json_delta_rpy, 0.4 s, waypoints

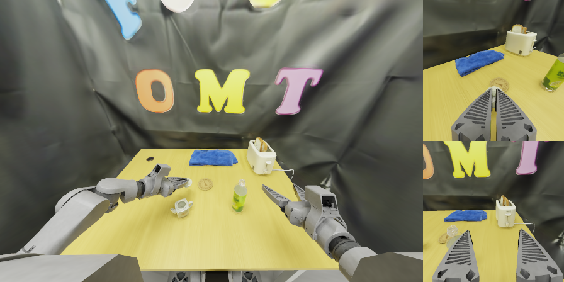R 214 -257 234, 93 1 -36, 1 -100 0, 119. L 335 161 134, 64 -52 -56, -64 -77 -1, 8. Base. Camera -118 26 648, 86 -1 -51, -1 -100 1

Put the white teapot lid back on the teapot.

{"right": {"position": {"x": -0.1, "y": 0.0, "z": 0.1}}, "left": {"position": {"x": -56.3, "y": 7.2, "z": -4.0}, "rotation": {"roll": -0.8, "pitch": -0.8, "yaw": -2.4}, "grip": 0.03}, "base": {"forward": -0.1, "left": 0.0, "turn_left": 0.0}}
